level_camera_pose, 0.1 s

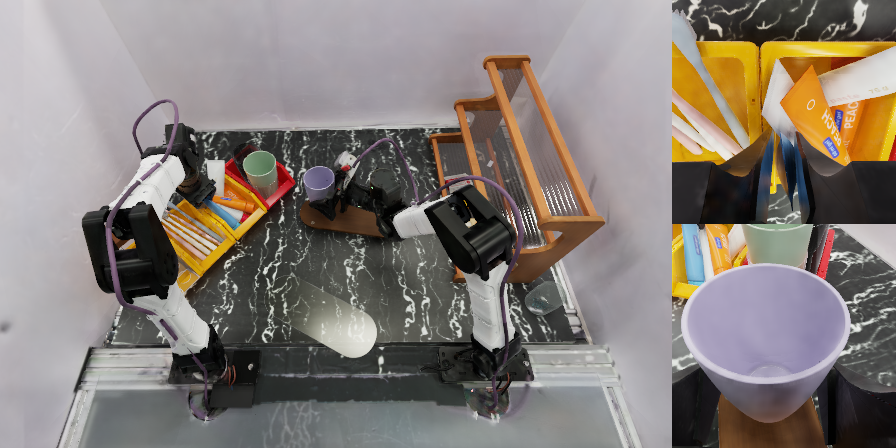R -61 737 537, -91 5 40, 40 0 92, 71. L -366 747 522, -30 90 33, 59 -10 80, 12. Camera 849, -2 86 51, 100 2 0
R485684384409505540540500592071 L408687381470590533559490580012

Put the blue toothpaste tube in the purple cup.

R485684384409505540540500592030 L410672380465587536559491580000
